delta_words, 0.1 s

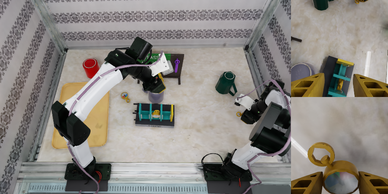R 455 909 433, -8 98 18, 63 -10 77, 40. L 43 686 470, 67 74 7, 21 -10 -97, 33. Camera 963, -3 86 51, 100 3 0

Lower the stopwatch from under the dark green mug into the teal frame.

R left 37 up 20 away 10 tipaway 9 cw 5 tipleft 5 close 12 L right 17 down 24 away 4 tipnear 1 ccw 1 tipleft 1 open 1
